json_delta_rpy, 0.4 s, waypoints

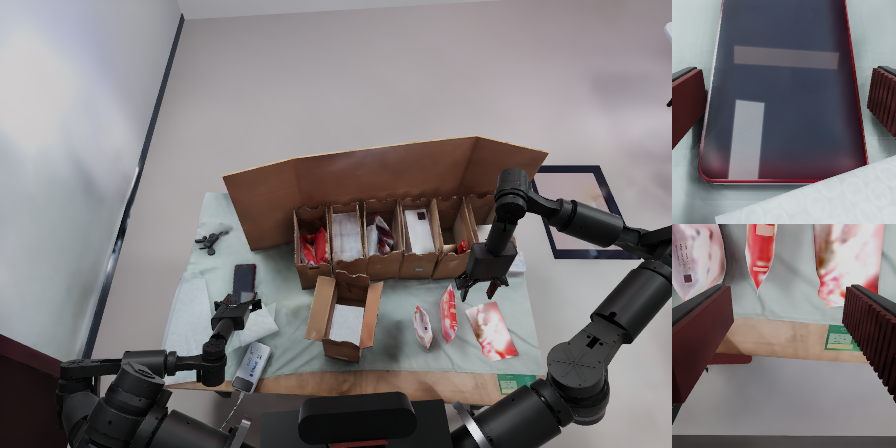R 314 -366 268, -11 -4 -99, 0 -100 4, 63. L 476 333 8, 71 -1 -70, -2 -100 0, 85. Camera -102 14 1300, 55 -1 -84, -6 -100 -3

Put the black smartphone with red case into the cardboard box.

{"right": {"position": {"x": -0.1, "y": 0.1, "z": -0.1}, "grip": 0.75}, "left": {"position": {"x": -1.0, "y": -0.1, "z": 0.7}, "rotation": {"roll": 0.1, "pitch": 0.2, "yaw": 0.0}, "grip": 0.90}}
